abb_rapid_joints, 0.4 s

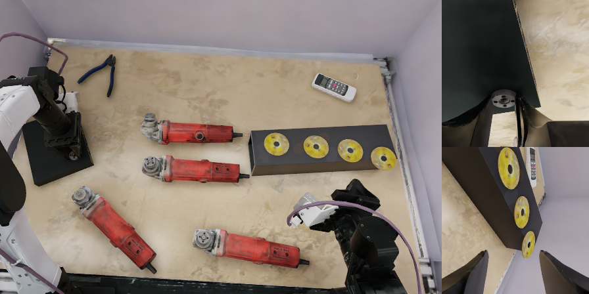R joints 11 24 14 -14 4 -70, 248 -315 144, 91 7 -41, 41 -30 86, 56. L joints 11 123 93 -60 1 0, 365 371 38, -1 0 -100, 18 -98 0, 27. Camera 42 -24 822, 41 -1 -91, 3 -100 2
T_ROB_R: MoveAbsJ [11.1,24.1,14.5,-13.9,3.8,-70.4], vmax, fine, tool0;
T_ROB_R: g_MoveTo 56.5;
T_ROB_L: MoveAbsJ [10.8,122.7,93.1,-59.7,0.6,0.0], vmax, fine, tool0;
T_ROB_L: g_MoveTo 26.7;

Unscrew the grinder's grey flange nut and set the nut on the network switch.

T_ROB_R: MoveAbsJ [-21.4,40.4,5.2,24.2,-26.1,-95.7], vmax, fine, tool0;
T_ROB_R: g_MoveTo 56.3;
T_ROB_L: MoveAbsJ [10.9,122.4,93.1,-59.6,0.8,-0.5], vmax, fine, tool0;
T_ROB_L: g_MoveTo 0.0;
